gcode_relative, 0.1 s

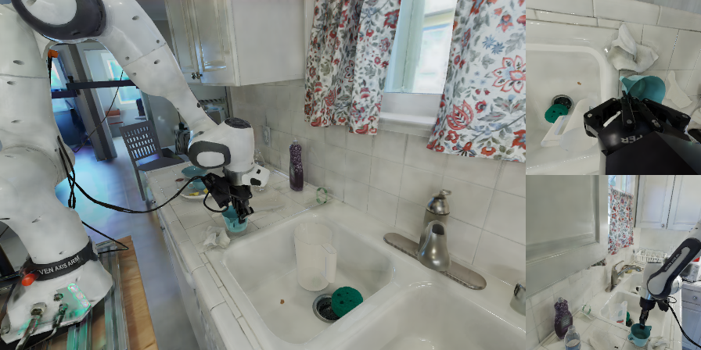R 465 0 68, 2 20 -98, 2 98 20, 4. Camera 171 -684 532, 46 80 -39, 85 -52 -8

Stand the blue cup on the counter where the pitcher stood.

G91 G1 X0.0 Y0.0 Z0.0 A0.2 B-0.1 C0.1 S0.3
